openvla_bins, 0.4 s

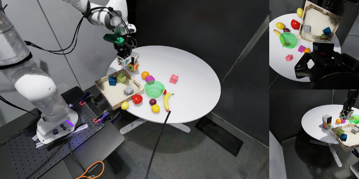R -78 -238 878, 1 65 76, -83 -42 37, 64. Camera 758, 0 -67 -75

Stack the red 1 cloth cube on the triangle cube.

143 95 157 127 127 126 67
